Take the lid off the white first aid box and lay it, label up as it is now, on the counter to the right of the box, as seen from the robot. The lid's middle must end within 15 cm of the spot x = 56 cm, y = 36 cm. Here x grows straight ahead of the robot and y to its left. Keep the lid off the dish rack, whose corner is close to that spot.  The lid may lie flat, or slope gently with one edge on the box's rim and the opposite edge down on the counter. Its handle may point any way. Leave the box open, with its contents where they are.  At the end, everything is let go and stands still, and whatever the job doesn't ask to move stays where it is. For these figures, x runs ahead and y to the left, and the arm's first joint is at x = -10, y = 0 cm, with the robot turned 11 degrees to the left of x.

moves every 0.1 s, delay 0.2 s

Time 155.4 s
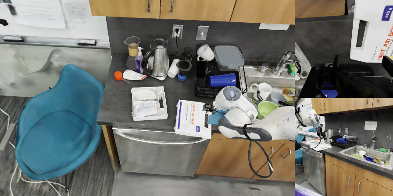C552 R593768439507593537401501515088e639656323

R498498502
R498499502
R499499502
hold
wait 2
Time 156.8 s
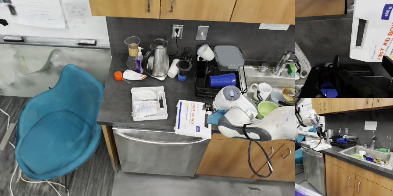C552 R592767439507592538401501515088e639656323

hold
hold
hold
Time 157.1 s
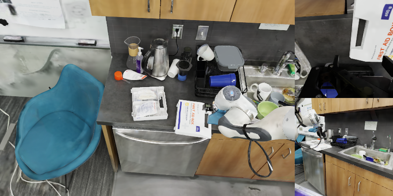C552 R592767439507592538401501515088e639656323

done
